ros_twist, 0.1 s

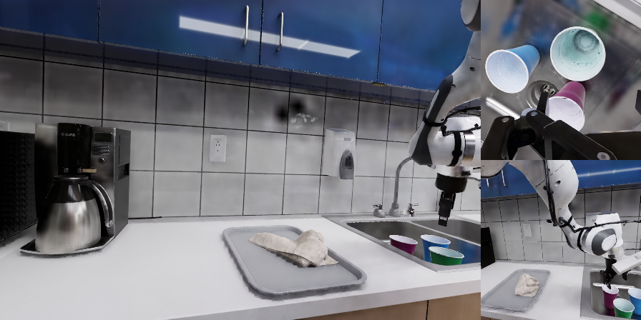R 496 -445 112, 19 -20 -96, -46 84 -27, 88. Camera -61 439 311, 96 -28 -4, -27 -96 5

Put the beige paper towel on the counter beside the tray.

twist: {linear: {x: -0.006, y: -0.001, z: -0.004}, angular: {x: 0.00, y: 0.00, z: 0.00}}
gripper: {position: 0.088}
